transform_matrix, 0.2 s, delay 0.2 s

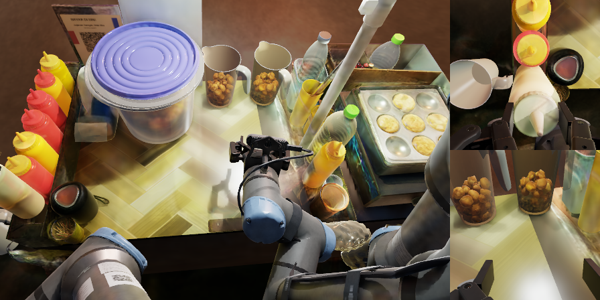R 454 -97 103, 86 -9 -50, -10 -99 0, 87. L 257 424 277, 0 0 -100, 11 -99 0, 46. Camera 56 24 743, 50 -4 -87, 2 -100 6
right matrix: 0.493 -0.104 0.864 0.454 -0.053 -0.995 -0.090 -0.097 0.869 -0.002 -0.496 0.103; gripper: 0.087
left matrix: 0.994 0.107 -0.001 0.257 0.107 -0.994 -0.001 0.424 -0.001 0.001 -1.000 0.277; gripper: 0.046

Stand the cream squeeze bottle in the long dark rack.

right matrix: 0.492 -0.104 0.864 0.454 -0.054 -0.995 -0.089 -0.097 0.869 -0.003 -0.495 0.104
left matrix: 0.994 0.109 0.002 0.254 0.109 -0.994 -0.001 0.424 0.001 0.001 -1.000 0.210; gripper: 0.006
